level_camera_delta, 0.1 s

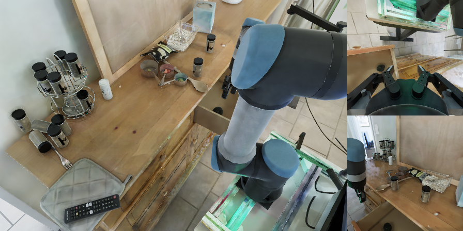R 235 723 692, -19 93 -31, -64 -36 -68, 72. Camera 1054, 0 78 62, 100 0 0

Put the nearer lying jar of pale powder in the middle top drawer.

R440474528502496485501
